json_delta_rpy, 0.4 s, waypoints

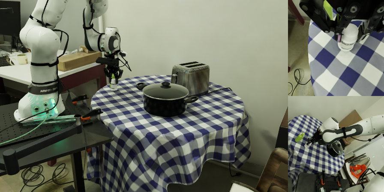R 452 249 65, -2 1 -100, 55 -84 -2, 38. Camera -207 -1185 609, 49 79 -38, 85 -53 0

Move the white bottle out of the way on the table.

{"arm": {"position": {"x": 5.4, "y": 5.2, "z": -13.5}, "rotation": {"roll": -0.5, "pitch": -0.7, "yaw": -0.4}, "grip": 0.00}}
